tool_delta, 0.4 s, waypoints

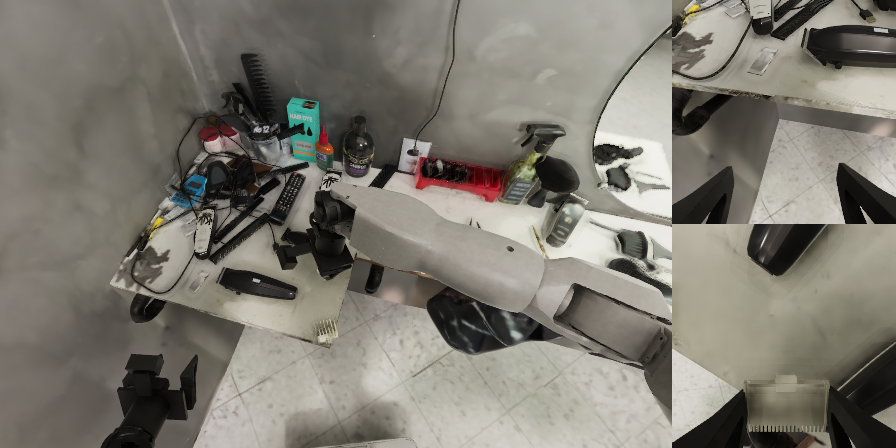R -25 661 336, -13 99 -5, -37 0 93, 47. L -299 655 138, 0 51 86, 100 7 -4, 63. Base. Head -5 56. Camera 726, 0 82 57, 100 0 0

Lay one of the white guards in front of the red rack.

R375574484501500500493 L500500500500500500501 B500500500
